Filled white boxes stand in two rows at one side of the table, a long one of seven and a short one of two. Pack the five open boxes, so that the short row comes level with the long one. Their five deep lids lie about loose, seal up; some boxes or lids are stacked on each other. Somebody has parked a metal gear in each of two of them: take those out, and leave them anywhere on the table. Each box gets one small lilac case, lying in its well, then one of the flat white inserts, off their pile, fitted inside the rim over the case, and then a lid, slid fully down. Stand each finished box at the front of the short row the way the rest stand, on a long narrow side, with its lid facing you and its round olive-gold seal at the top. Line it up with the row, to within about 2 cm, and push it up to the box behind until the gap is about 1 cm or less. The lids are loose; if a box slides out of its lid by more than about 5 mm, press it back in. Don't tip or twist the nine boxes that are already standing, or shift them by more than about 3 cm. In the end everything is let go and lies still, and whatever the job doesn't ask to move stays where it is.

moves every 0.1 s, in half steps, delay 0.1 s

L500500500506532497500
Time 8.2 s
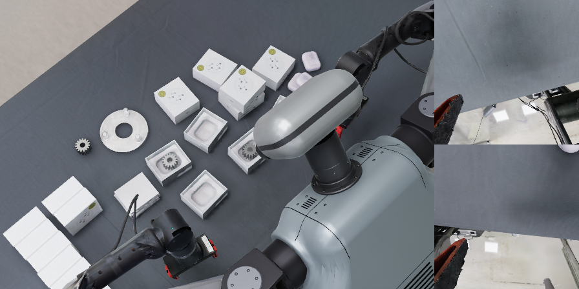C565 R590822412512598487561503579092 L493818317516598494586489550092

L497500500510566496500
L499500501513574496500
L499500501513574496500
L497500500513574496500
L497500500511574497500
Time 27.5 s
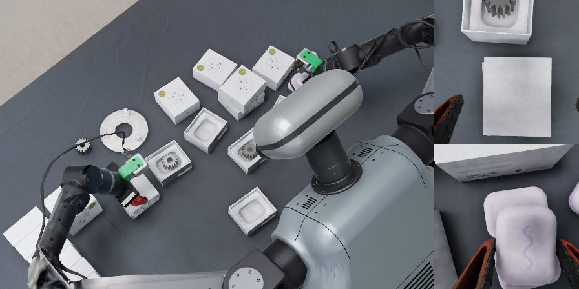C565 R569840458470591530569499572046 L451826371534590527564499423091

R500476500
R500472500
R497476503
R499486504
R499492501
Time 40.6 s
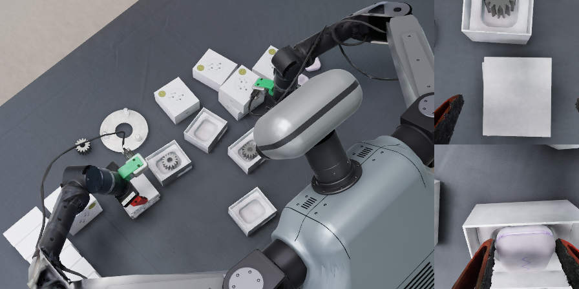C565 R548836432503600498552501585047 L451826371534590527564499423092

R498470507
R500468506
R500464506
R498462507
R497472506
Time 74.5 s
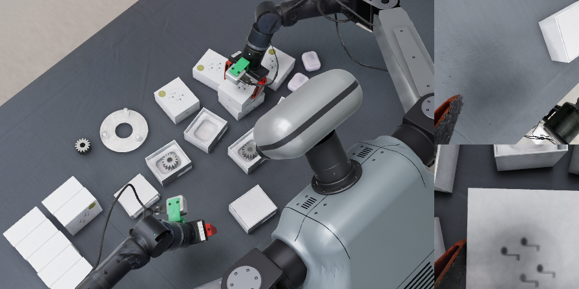C565 R519828445474591467422501563088 L492817336532590528592463515091

R497478503
R496484504
R497490503
R499492501
R499492501
R499492501
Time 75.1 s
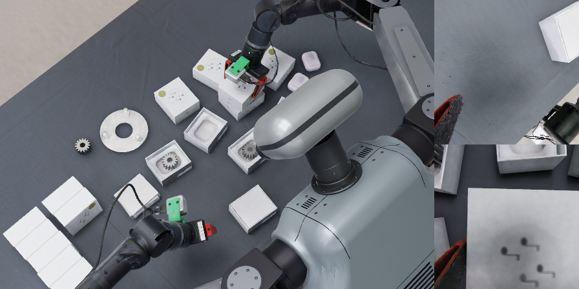C565 R518826445474591467422501563088 L492817336532590528592463515091

R497494503
R500496503
hold
hold
hold
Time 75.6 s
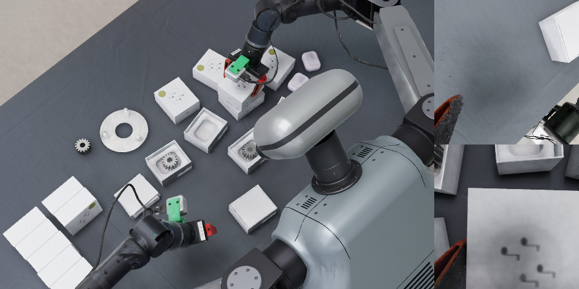C565 R518825445474591467422500563088 L492817336532590528592463515091

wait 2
R499500493
R499498476
R498494452499500496490
R499492431500500492490
R500488417503500492490
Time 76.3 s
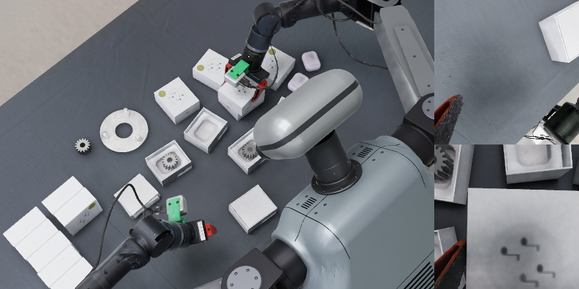C565 R519824438476591467424504565088 L492817336532590528592463515091

R500484405503500494490
R504482401501500496490
R508482405501500496490
R511482414503500497490
R511484425
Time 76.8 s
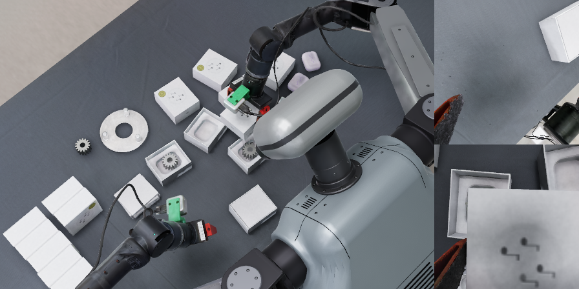C565 R521820416481593469428507569088 L492817336532590528592463515091

R509486441501498501490
R505492465
R502496484
hold
hold
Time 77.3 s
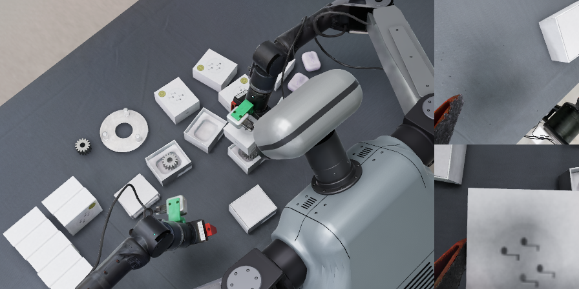C565 R522819408481593470427507568088 L492817336532590528592463515091

hold
hold
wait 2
R500504492500502500490
R506512472500504500490
R513522442500506500490
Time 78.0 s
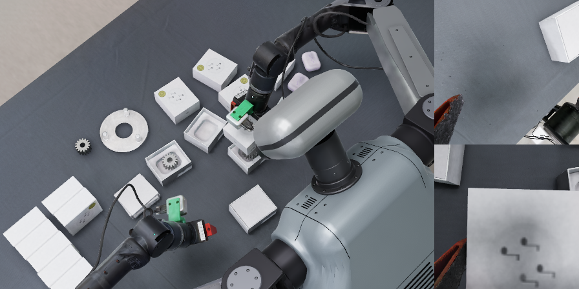C565 R522819407479594472429505570088 L492817336532590528592463515091

R521528413497506503490
R525526391491506506490
R531518380487508507490
R531510380484508510490
R530500390481508510490
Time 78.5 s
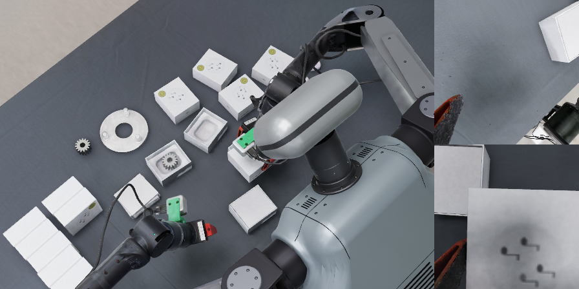C565 R526822385469590470436504577088 L492817336532590528592463515091

R525494411482508507490
R519496442487504504490
R512500472
R506504489
R501504496
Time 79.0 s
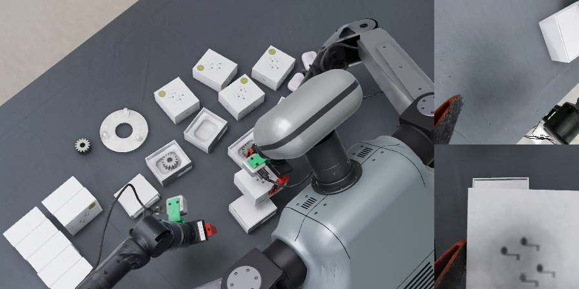C565 R529821373465586464439508579088 L492817336532590528592463515091

R503502497
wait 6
R497508491501498499490
R495524474503496500490
R493528465
R498518472
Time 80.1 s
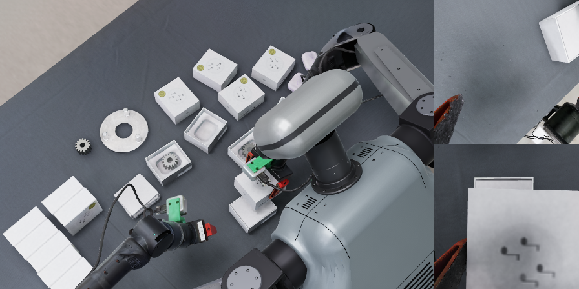C565 R529824369465587465438507578088 L492817336532590528592463515091

R499508487
R497504500
R497502503
hold
hold
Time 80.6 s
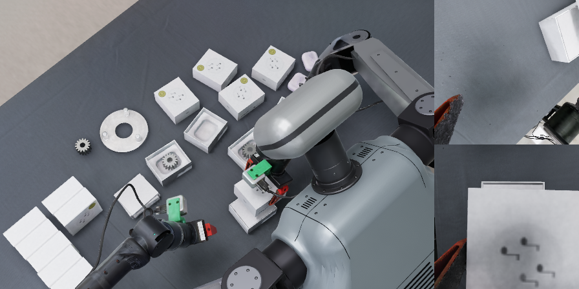C565 R529825368466587464438508578088 L492817336532590528592463515091

R494504494
R490508487
R489510480
R492510477
R493510479
R492510480
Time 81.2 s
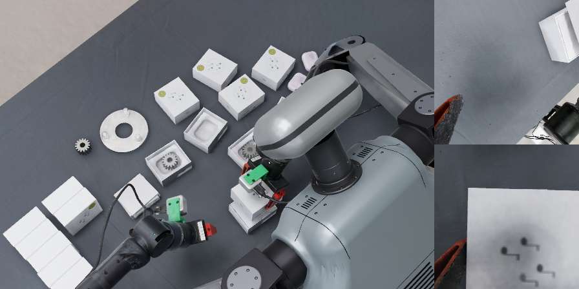C565 R527827365466587464437507578088 L492817336532590528592463515091

R493506484
R497502486
R499500484
R500500489
R502500487
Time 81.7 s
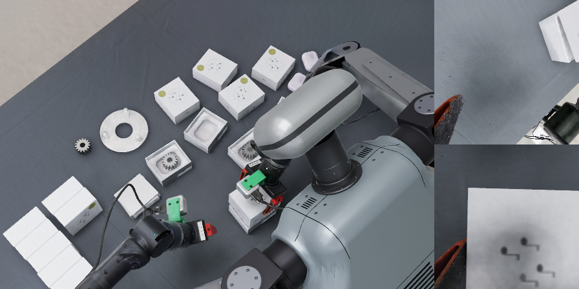C565 R526828362466587464437507578088 L492817336532590528592463515091

R500500489
R500500489
R500498486
R502498487
R500498486
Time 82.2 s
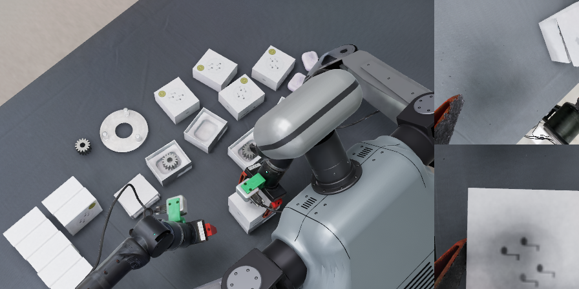C565 R526828360466587465438507578088 L492817336532590528592463515091

R502500490
R502500493
R503502497
R503504497
R503506497
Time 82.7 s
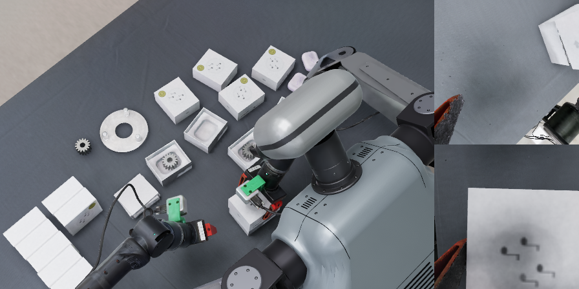C565 R526828359466587465438507578088 L492817336532590528592463515091

R503506500
R501508501
R501506501
R501504499
R501504499
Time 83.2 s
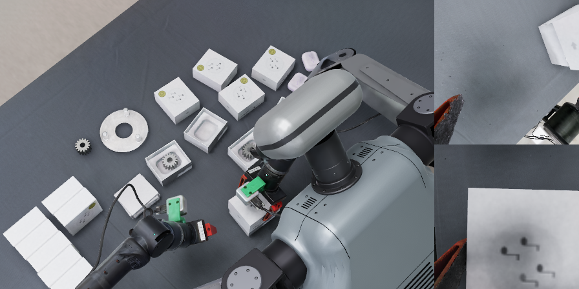C565 R526830359466587464437507578088 L492817336532590528592463515091

R501506499
R501506499
R500506500
R501508501
R501506501
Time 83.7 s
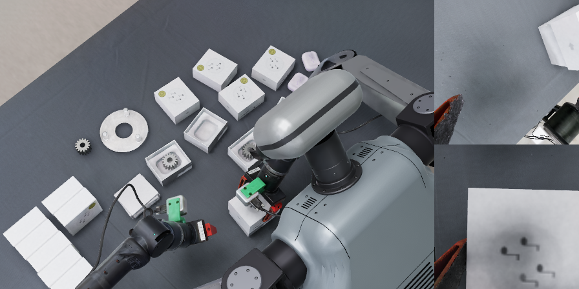C565 R526831359466587464437507577088 L492817336532590528592463515091

hold
hold
hold
hold
hold
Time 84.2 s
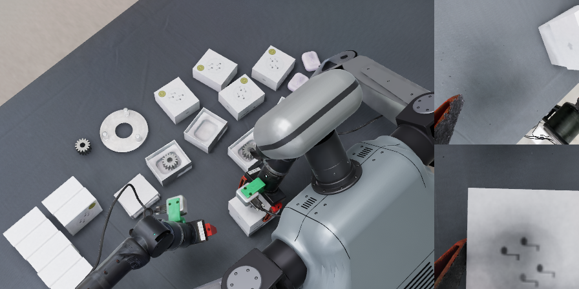C565 R526831359466587464437508578088 L492817336532590528592463515091

hold
R500506500506502503490
R500510500510502504490
R503514494510502504490
R504512490508500506490
R504506490
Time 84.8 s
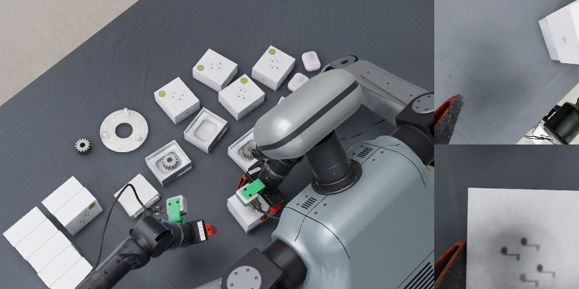C565 R525834361462588472440499580088 L492817336532590528592463515092

R506506489
R502506493501498499490
R502508493
R500508494
R501508496
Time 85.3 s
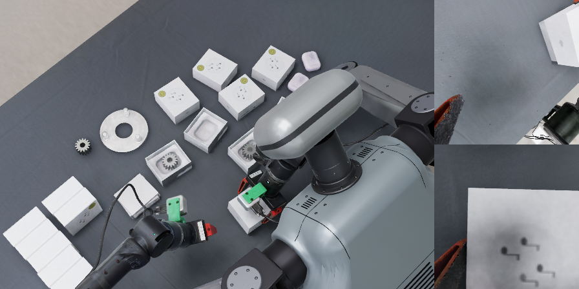C565 R526836360462588472439498579088 L492817336532590528592463515092

R500508497
R500506497
R500506497
R500506497
R500506497500500497490
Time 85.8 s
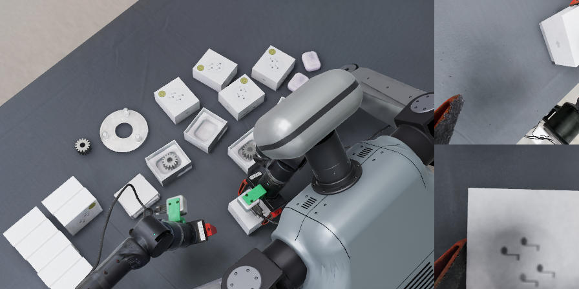C565 R526838359462588472439498579088 L492817336532590528592463515092

R500504497
R499504499
R500504497
R500504497
R500504497501500499490
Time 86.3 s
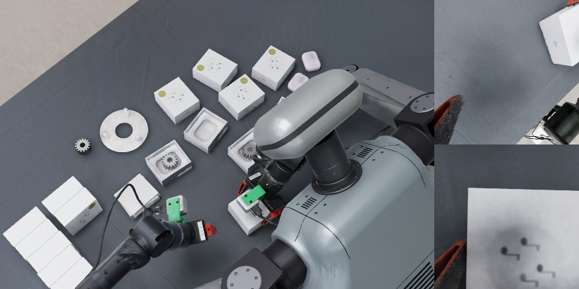C565 R526839360463589473439499579088 L492817336532590528592463515092

R500504497
R499504496503498497490
R500504497
R499504496
hold
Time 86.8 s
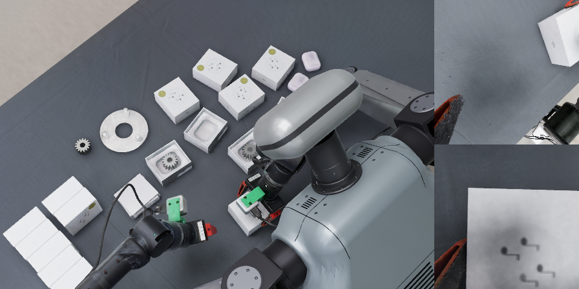C565 R526840359464590474438498579088 L492817336532590528592463515092

hold
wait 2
R501500496504486501490
R503496494507470507490
R504492499511468511490
R506488503514470514490
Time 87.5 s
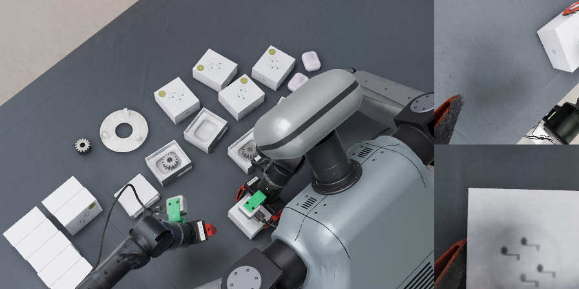C565 R526839357465589470426493567088 L492817336532590528592463515092

R508488503515470519490
R511490503517472520490
R514492503517474523490
R518492502515476521490
R520492503514478523490
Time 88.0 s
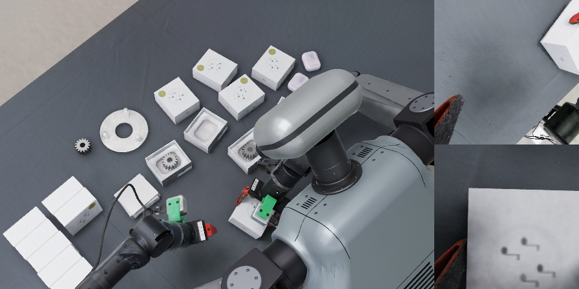C565 R527836356456585472415469542088 L492817336532590528592463515092

R523494503512476524490
R518498504505488514490
R520500506504490513490
R517496506508486517490
R517498506507488516490
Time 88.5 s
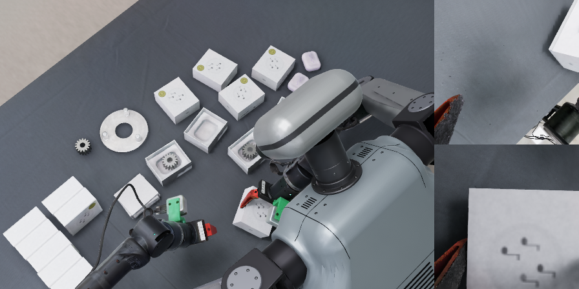C565 R530835355445578470416451525088 L492817336532590528592463515092

R517498506505490514490
R517498506504488516490
R518498507504490516490
R517500509504492510490
R514500509504494510490
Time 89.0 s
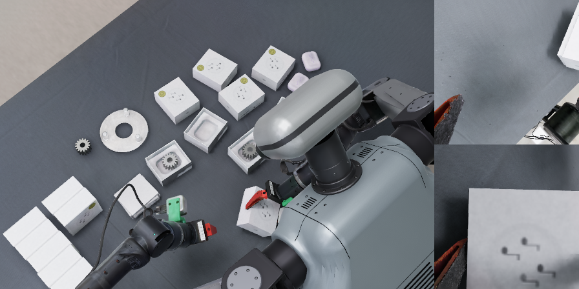C565 R532834355438571467422439515088 L492817336532590528592463515092

R511500509504494510490
R514500509501494510490
R513498507503494509490
R513500507503494509490
R511498506503494509490
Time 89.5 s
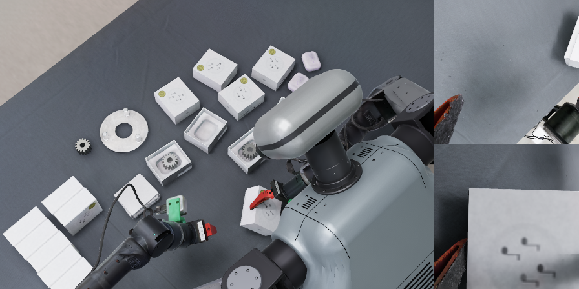C565 R534834355434566464427432509088 L492817336532590528592463515092

R508500506
R507500507501498504490
R506498506501496507490
R508500509501494510490
R508500509501496510490
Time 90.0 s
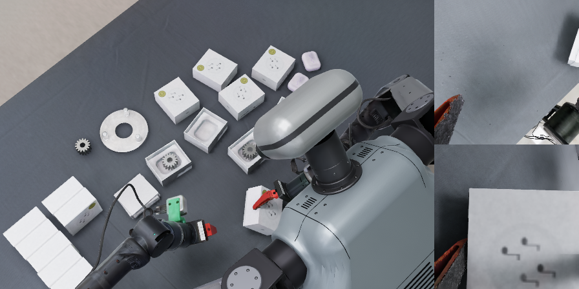C565 R535834355431562462432427505088 L492817336532590528592463515092

R508500509503496509490
R508500509503496509490
R508500509501494507490
R506500509
R503500509
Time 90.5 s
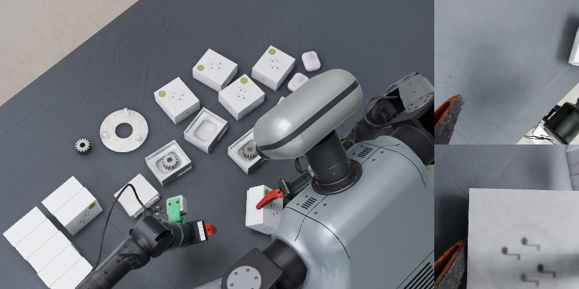C565 R537833356429557459437423502088 L492817336532590528592463515092

R500498506
R500498506
R500498506
R501498504
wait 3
L507502504500504497500
L527510519496510490500
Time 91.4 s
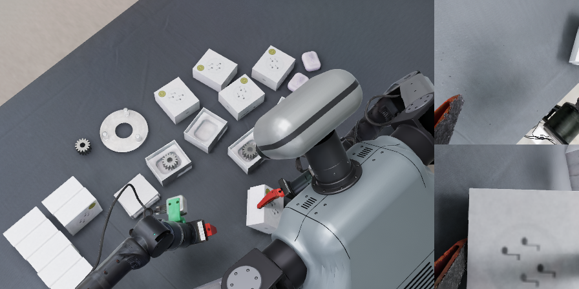C565 R537833356429557459437423502088 L492817336532590528592463514092

L553518535489518480500
L580522553485528473500
L602518562485532470500
L614510562485532470500
L614502554485532470500
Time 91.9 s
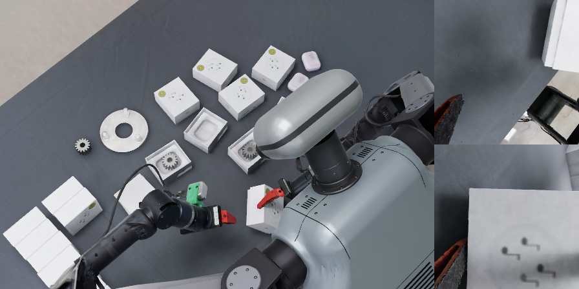C565 R537833356429557459437423502088 L511821346555583508583445503092

L597496542489526474500
L566496528493516484500
L531498512497508494500
L507500504
hold
